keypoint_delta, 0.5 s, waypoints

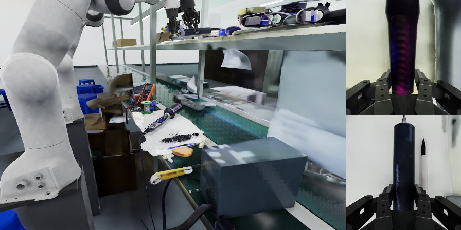R 114 -106 1085, 31 92 23, 52 4 -85, 34. L 11 -96 1332, 13 99 8, 46 1 -89, 38. Camera 399, 0 34 94, 100 0 0

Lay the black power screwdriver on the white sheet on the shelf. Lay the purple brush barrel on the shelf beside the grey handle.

R495485497525501467490498521 L510507500480501531515502464
